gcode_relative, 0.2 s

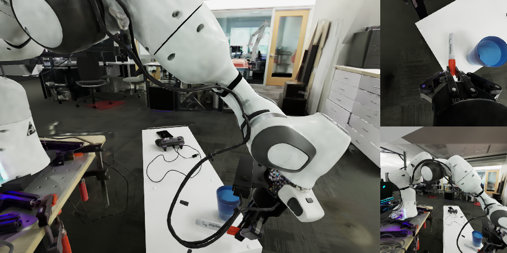R 577 -162 41, -39 17 -91, 45 89 -3, 19. Camera 400 -545 485, 11 93 -36, 99 -12 0

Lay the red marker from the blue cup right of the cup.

G91 G1 X0.3 Y0.3 Z-5.2 A0.6 B0.4 C0.3 S0.0
